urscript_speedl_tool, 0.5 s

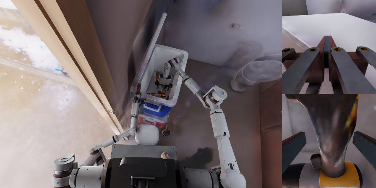R 169 1087 608, 1 100 0, 97 -2 -23, 78. L -26 817 484, 15 -54 83, 17 84 52, 0. Camera 1716, -2 89 46, 100 2 0

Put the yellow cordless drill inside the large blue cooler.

speedl(in_tool([-0.002, -0.003, 0.059, 0.00, 0.00, 0.00]), a=5) # right
rq_move(128) # right
speedl(in_tool([0.000, 0.000, 0.000, 0.00, 0.00, 0.00]), a=5) # left
rq_move(255) # left
